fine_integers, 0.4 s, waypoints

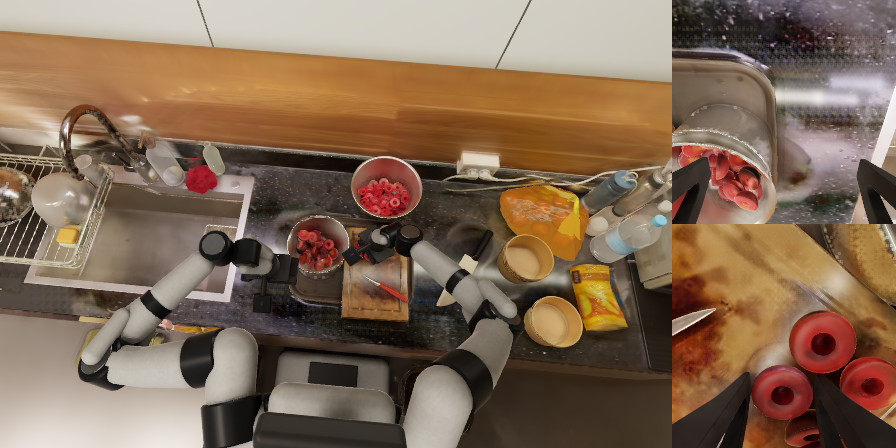R 435 -78 50, -13 16 -98, 80 60 -1, 39. L 316 175 188, 4 -2 -100, -1 100 -2, 89. Camera 54 5 1173, 39 2 -92, 8 -100 1
43484,-7841,4998,-13223,-26374,-1197,3870,31553,17526,18819,-172,30998,-312,8915

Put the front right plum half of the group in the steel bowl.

43484,-7841,4998,-13242,-26348,-1187,2766,31553,17526,18819,-172,30998,-312,8913
